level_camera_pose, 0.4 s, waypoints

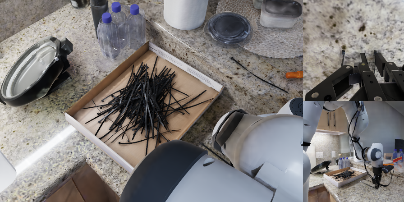R 293 843 326, -2 100 0, -59 -1 -81, 21. Camera 861, 0 82 57, 100 0 0
R573711331498600500441499419021

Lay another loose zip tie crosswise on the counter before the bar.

R568691337498600501434499425020
